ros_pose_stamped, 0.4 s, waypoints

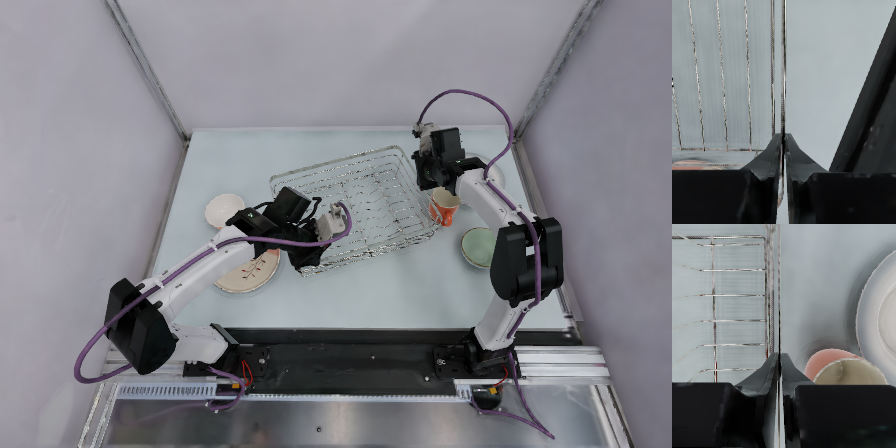R 453 -195 146, 66 21 -72, 30 -95 1, 3. L 207 79 155, 14 -58 -80, -95 -31 6, 4. Camera -176 11 955, 52 2 -86, 1 -100 -2
right_pose: {position: {x: 0.4528, y: -0.1949, z: 0.1463}, orientation: {x: -0.916, y: -0.143, z: -0.370, w: 0.054}}
right_gripper: {position: 0.0034}
left_pose: {position: {x: 0.2066, y: 0.0792, z: 0.1554}, orientation: {x: 0.774, y: -0.549, z: 0.239, w: 0.206}}
left_gripper: {position: 0.0037}

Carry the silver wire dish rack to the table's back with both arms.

right_pose: {position: {x: 0.5010, y: -0.1818, z: 0.1765}, orientation: {x: -0.903, y: -0.109, z: -0.414, w: 0.047}}
right_gripper: {position: 0.0000}
left_pose: {position: {x: 0.2706, y: 0.1019, z: 0.1752}, orientation: {x: 0.741, y: -0.582, z: 0.262, w: 0.209}}
left_gripper: {position: 0.0000}
